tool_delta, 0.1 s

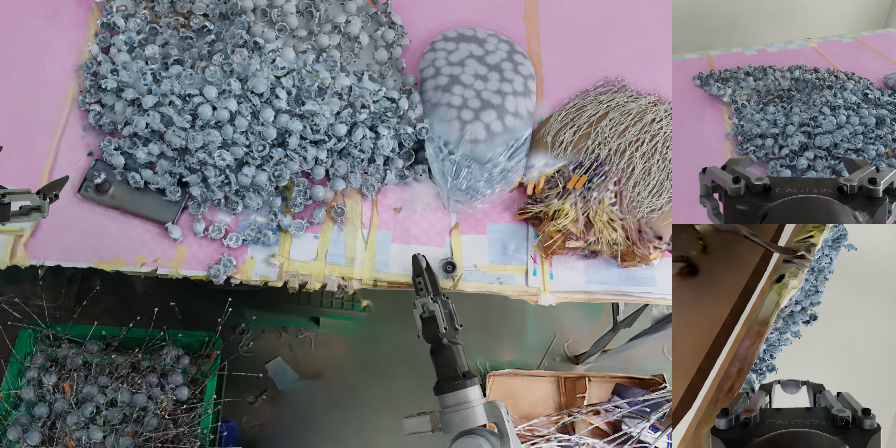R 123 1112 366, -26 -16 95, -42 -87 -26, 35. L -383 923 438, 36 60 72, 91 -3 -42, 101. Camera 1156, 0 93 36, 100 0 0

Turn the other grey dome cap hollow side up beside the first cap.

R496502500499499554476
